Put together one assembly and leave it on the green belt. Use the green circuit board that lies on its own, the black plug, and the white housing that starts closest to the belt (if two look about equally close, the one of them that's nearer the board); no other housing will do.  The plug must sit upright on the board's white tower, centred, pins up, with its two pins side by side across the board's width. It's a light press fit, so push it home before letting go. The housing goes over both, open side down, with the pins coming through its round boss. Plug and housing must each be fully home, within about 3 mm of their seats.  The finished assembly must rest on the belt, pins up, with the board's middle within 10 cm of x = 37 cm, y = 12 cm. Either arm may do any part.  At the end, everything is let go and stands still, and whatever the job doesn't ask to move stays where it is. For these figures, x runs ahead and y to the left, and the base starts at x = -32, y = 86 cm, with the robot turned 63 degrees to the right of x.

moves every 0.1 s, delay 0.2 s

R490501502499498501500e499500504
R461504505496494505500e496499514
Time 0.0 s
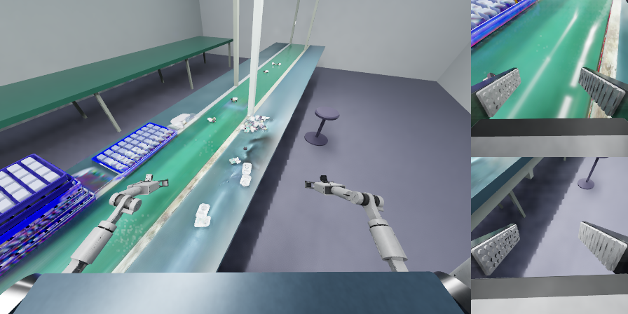C545 R610690388500570572600500500081e613634256 L391687389501566575600497501082e389634253 E500545

R424505507493489509500e494498528
R396502504490484510500e492496540
R379498495486478509500e489492550
R373493483484474507500e486487559
R384490468483473502500e484481560
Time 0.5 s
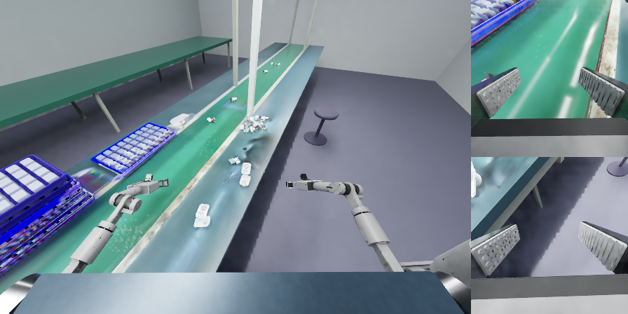C545 R575693388479578559597512519081e610632268 L391687389501566575600497501082e389634253 E500545

R401488456483472496500e483475563
R428486451484473491500e482470561
R459486451485475486500e482466557
R485486460488479483500e483465550
R502486471491483482500e485466542
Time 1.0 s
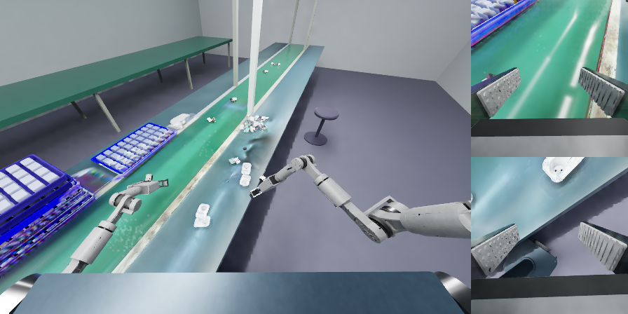C545 R525690366466593514579521558081e603620299 L391687389501566575600497501082e389634253 E500545

R511484481494487484500e487469534
R515487488496492487500e491476524
R509491495499496492500e494485513
R501496498500498497500e497495505
R498498499
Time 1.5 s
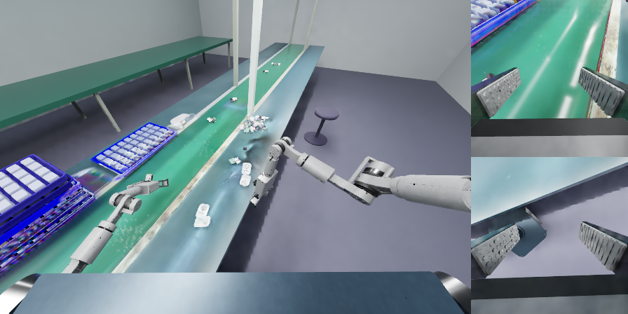C545 R529684353494600495567508573081e596605318 L391687389501566575600497501082e389634253 E500545

R497499498
R497499498
R497500498
R497500498
R498499499
hold
B500501506
B500502511
B500503515
B500503518
B500503519
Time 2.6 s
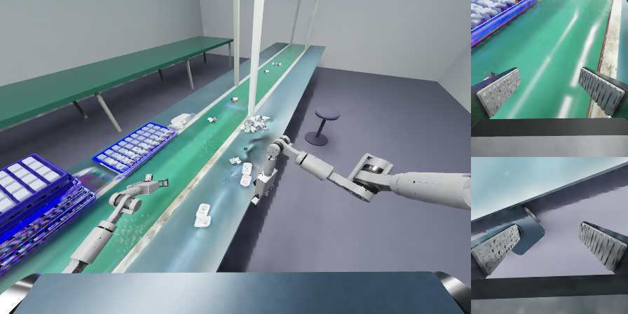C545 R529683353496600495567507574081e595604320 L391687389501566575600497501082e389634253 E500545

B501503520
B501504520
B501504520
B501504520
B501504520
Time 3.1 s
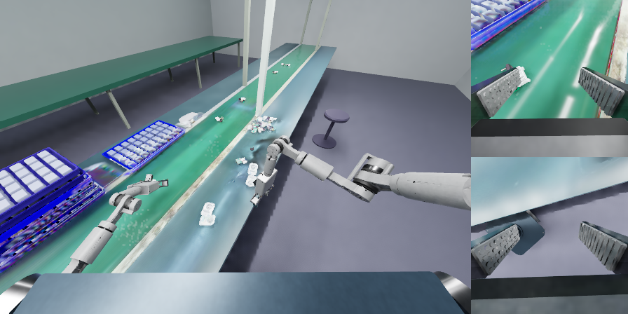C544 R529680355495600495567507574081e595601321 L390684391502566575600497501082e388631255 E500545

B501504520
B501503520
B501503520
B501503520
B501504520
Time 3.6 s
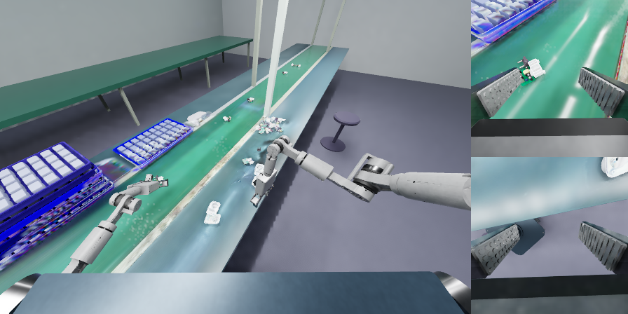C544 R529680355495600495567507574081e595601321 L390684391502566575600497500082e388631255 E500545

B501504520
B502504520
B502504520
B501503520
B501503520
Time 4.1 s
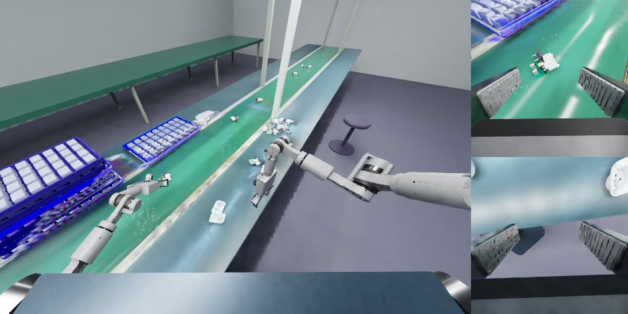C545 R528682353495600495567507574081e594602319 L390685389501566575600497501082e388632252 E500545

B501503520
B501504520
B501504520
B501504520
B501504520
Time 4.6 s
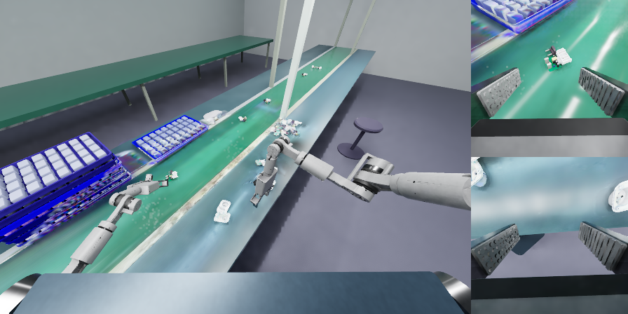C545 R530683351495600495567507574081e596603317 L392686387501566575600497501082e390633251 E500545

B501503520
B501503520
B501503520
B501504520
B501504519
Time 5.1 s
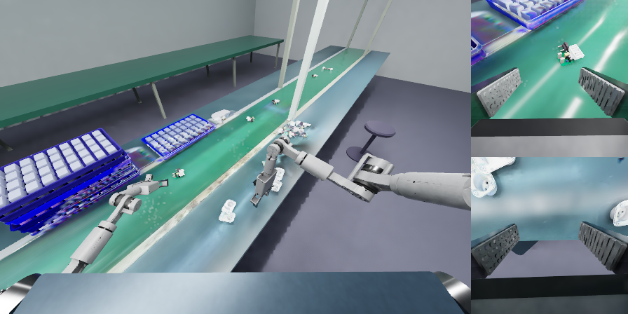C545 R530683351495600495567507574081e596603317 L392686387501566575600497501082e390633251 E500545

B501504519
B501504520
B501503520
B501503520
B501503520
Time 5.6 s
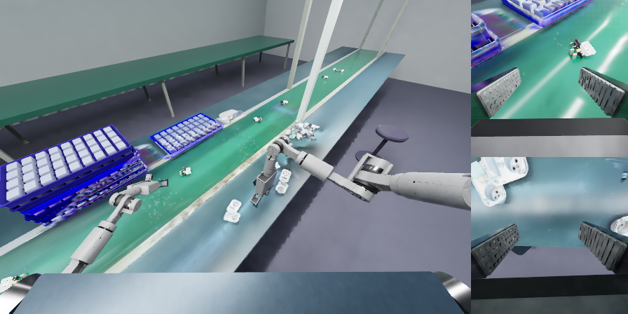C544 R529681354495600495567507574081e595602320 L391685389501566575600497501082e389632253 E500545

B501504520
B501504520
B500504520
B500504520
B500504520
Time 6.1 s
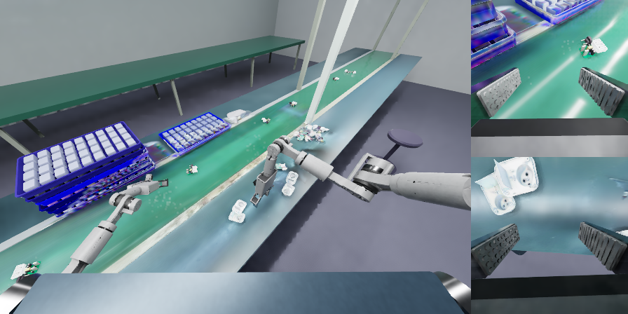C544 R527680356495600495567507574081e593601322 L388684391501566575600497501082e386631255 E500545

B500504520
B500504520
B500503519
B500503519
B501504520
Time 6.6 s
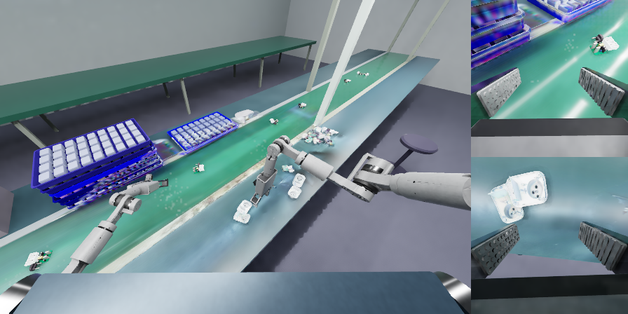C544 R532683355495600495567507574081e598604321 L394687391501566575600497501082e392633255 E500545

B501504520
B501504520
B500504520
B500504520
B500504520
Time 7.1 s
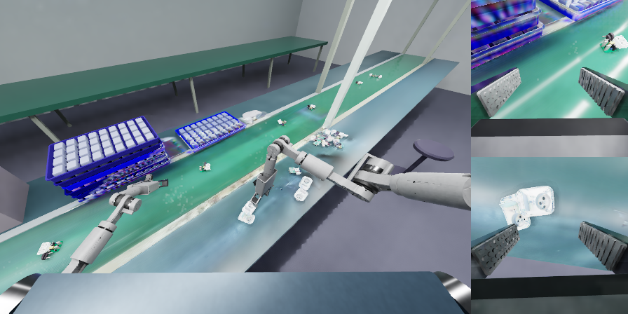C545 R530680355495600495567507574081e596601321 L391684390501566575600497501082e390630254 E500545

B500504520
B500504520
B500504520
B500503514
B500502508
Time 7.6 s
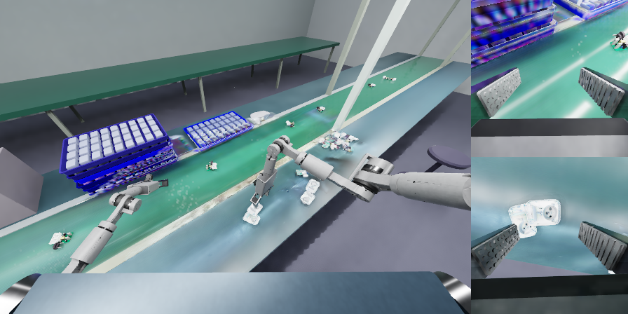C544 R529682355495600495567507574081e595603320 L390686390501566575600497501082e389633255 E500545

hold
hold
hold
hold
R495514495e498506494
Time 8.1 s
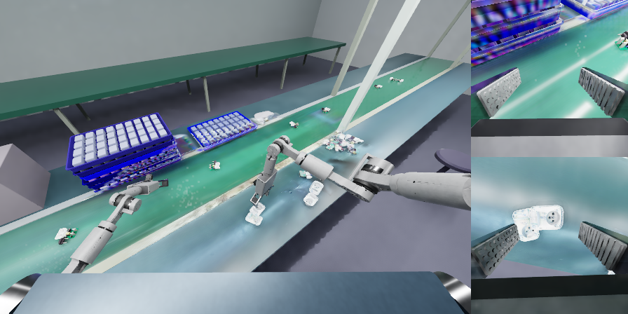C544 R530682355495600495567507574081e595603320 L391686391502566575600497500082e389633255 E500545

R487540486502500500500e491516483
R485544481503499500500e490519481
R493521488e496509490
R499505496
hold
hold
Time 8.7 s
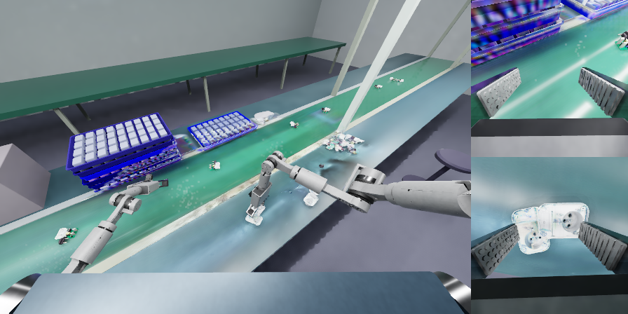C544 R525696348496600497566505575081e592608314 L391686391502566575600497500082e389633255 E500545

hold
R500500501e500499501
R501500505e498498502
R501500506501500499500e497498502
R501500503e498499501
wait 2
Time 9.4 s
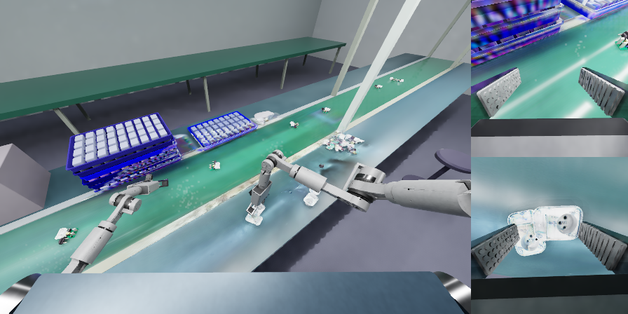C544 R526696351496600498566504575081e592608315 L391686391502566575600497500082e389633255 E500545

hold
hold
R499500499e499500500
R498500497e499501499
R498500497e499501499
Re499501499
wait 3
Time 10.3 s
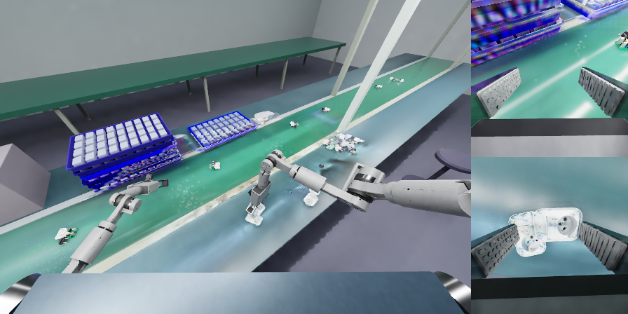C544 R525695351496600499566503575081e591608315 L391686391502566575600497500082e389633255 E500545

hold
R500500500500500500460 L500500500500500500460
R500500500500500500460 L500500500500500500460
R500500500500500500460 L500500500500500500469
R500500500500500500460 L500500500500500500488
R500500500500500500466 L500500500500500500506
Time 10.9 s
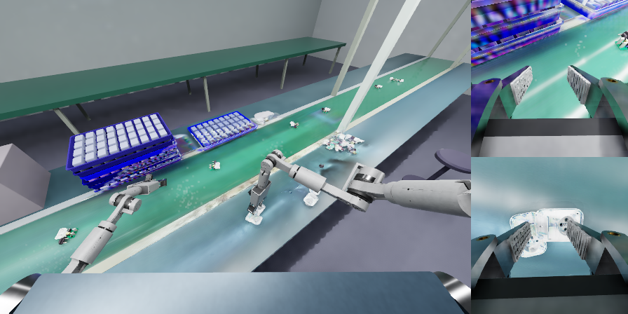C544 R525695351496600499566503575044e591608315 L391686391502566575600497500044e389633255 E500545

R500500500500500500481 L499499500500500500505
hold
hold
hold
hold
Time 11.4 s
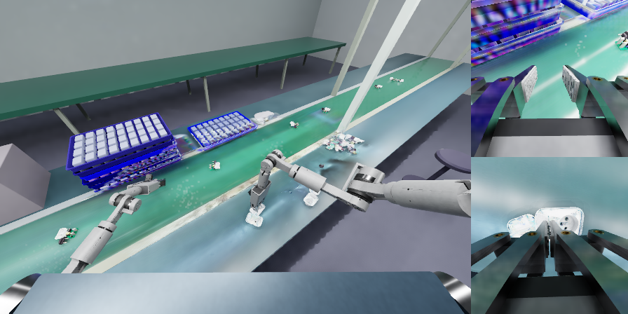C544 R525695351496600499566503575001e591608315 L391686391502566575600497500040e389633255 E500545

R500494500 L500495500
R500488500 L500489500
R500486501 L500487500
R500486501 L500487500e482496502
R500486501 L500487500e478495502
R500486501 L501487500
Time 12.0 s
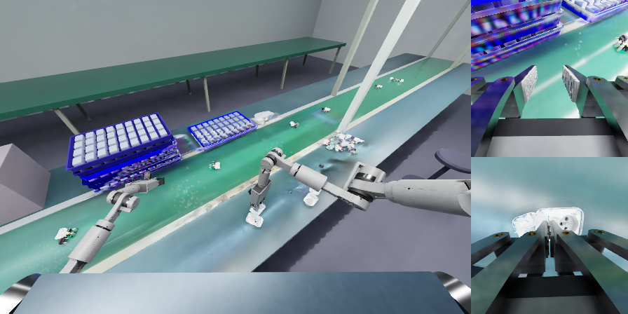C544 R525691350496600499566504575001e592607316 L391682391502566575600497501040e387632255 E500545

R500490501 L500491500
R500491501 L501491500
R500487500 L500488500e485496503
R500486501 L500486501e483495504
R500486501 L499486500
